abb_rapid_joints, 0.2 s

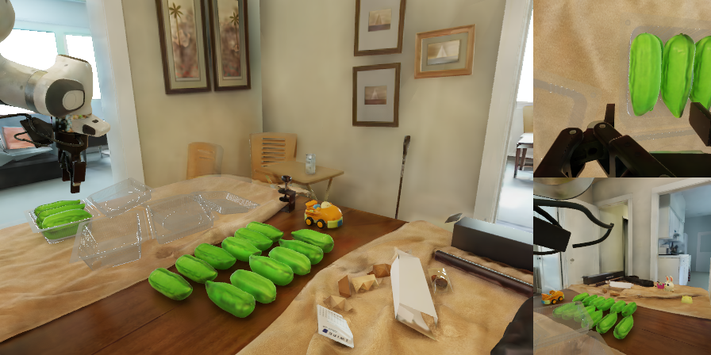R joints 48 28 6 -99 16 134 40, 383 587 176, -12 26 -96, -5 96 27, 71. Camera 201 -448 435, 64 72 -27, 75 -66 -2
MoveAbsJ [47.6,27.7,6.2,-99.4,15.8,134.0,39.6], vmax, fine, tool0;
g_MoveTo 71.4;

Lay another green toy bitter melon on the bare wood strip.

MoveAbsJ [46.9,29.6,6.7,-97.3,17.1,132.7,39.2], vmax, fine, tool0;
g_MoveTo 61.7;
